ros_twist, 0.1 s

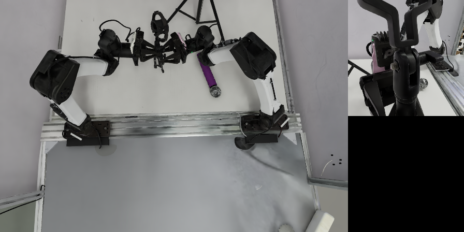R 267 52 183, -34 94 6, -94 -34 2, 39. L 267 65 218, -8 -100 -2, -100 8 4, 18. Camera -167 13 990, 22 0 -98, -4 -100 0

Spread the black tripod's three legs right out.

right_twist: {linear: {x: 0.000, y: 0.000, z: 0.000}, angular: {x: 0.00, y: 0.00, z: 0.00}}
right_gripper: {position: 0.058}
left_twist: {linear: {x: 0.000, y: 0.001, z: -0.007}, angular: {x: 0.02, y: 0.05, z: -0.01}}
left_gripper: {position: 0.000}
